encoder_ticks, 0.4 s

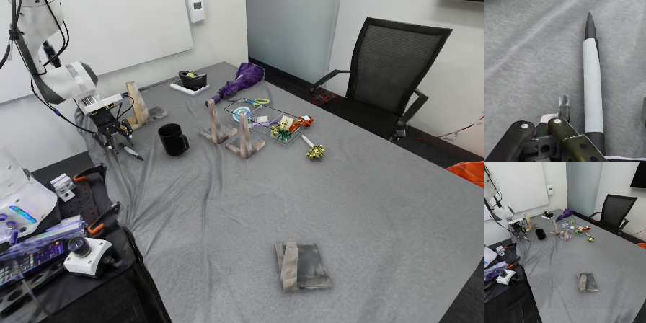R joints 26 34 22 -135 -56 120 -9, 300 188 23, 13 -67 -73, -97 -23 3, 62. Camera 263 -713 611, 40 62 -68, 81 -59 -6
2343,2438,2297,514,1415,3410,1949,62

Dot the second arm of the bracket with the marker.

2355,2443,2287,516,1388,3410,1966,62
